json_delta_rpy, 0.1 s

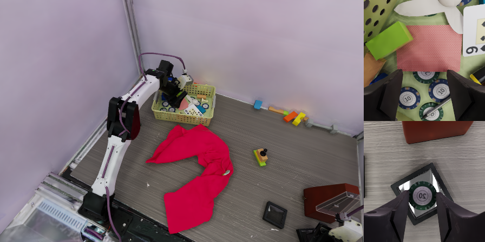R 219 -396 42, 70 -4 -71, -6 -100 -1, 38. L 591 284 33, 46 -36 -81, -64 -77 -2, 62. Camera -12 -10 803, 53 23 -82, 40 -92 0

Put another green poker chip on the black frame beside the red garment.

{"right": {"grip": 0.32}, "left": {"rotation": {"roll": 0.0, "pitch": 0.2, "yaw": 0.1}}}
